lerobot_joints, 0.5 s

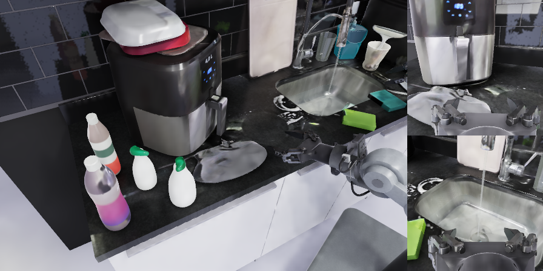R joints 33 -22 -101 129 70 -9 11, 405 -342 279, 77 19 -60, 24 -97 0, 89. L joints 75 -75 -34 -116 -13 29 1, 531 250 283, 95 -6 -30, -6 -100 2, 89. Camera 293 816 842, 51 -53 -68, -73 -68 -2
{"right_j1.pos": 33.4, "right_j2.pos": -21.7, "right_j3.pos": -101.3, "right_j4.pos": 129.1, "right_j5.pos": 70.4, "right_j6.pos": -9.4, "right_j7.pos": 11.2, "right_grip.pos": 100, "left_j1.pos": 74.8, "left_j2.pos": -75.4, "left_j3.pos": -33.5, "left_j4.pos": -115.8, "left_j5.pos": -12.9, "left_j6.pos": 29.4, "left_j7.pos": 0.5, "left_grip.pos": 100}

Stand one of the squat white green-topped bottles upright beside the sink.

{"right_j1.pos": 33.4, "right_j2.pos": -21.7, "right_j3.pos": -101.3, "right_j4.pos": 129.1, "right_j5.pos": 70.4, "right_j6.pos": -9.4, "right_j7.pos": 11.2, "right_grip.pos": 100, "left_j1.pos": 72.1, "left_j2.pos": -72.9, "left_j3.pos": -40.1, "left_j4.pos": -110.5, "left_j5.pos": -21.0, "left_j6.pos": 33.0, "left_j7.pos": -11.0, "left_grip.pos": 100}
